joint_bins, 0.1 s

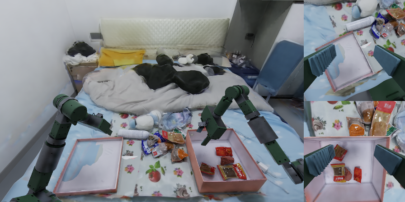R joints 152 -69 -121 -69 57 112 -62, 630 -272 186, -1 24 -97, 100 0 -1, 80. L joints -120 -94 119 -116 -9 118 -12, 623 229 253, 39 -17 -90, -40 -91 0, 77. Torso joints 505. Base. Camera 136 -3 786, 80 -1 -59, -2 -100 0

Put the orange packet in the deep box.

135 119 126 133 126 130 132 238 128 128 128 128 128 128 128 226 128 128 128 128
